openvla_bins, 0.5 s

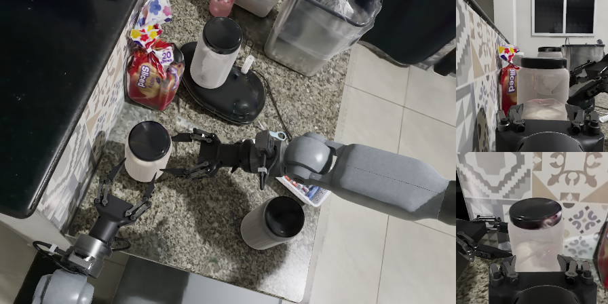R -133 6 895, -96 -1 26, 11 -92 37, 71. L -189 36 877, 38 -82 43, 89 44 6, 72. Camera 985, 24 -33 -91

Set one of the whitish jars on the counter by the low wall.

119 128 142 128 126 125 197 120 129 142 129 127 124 198
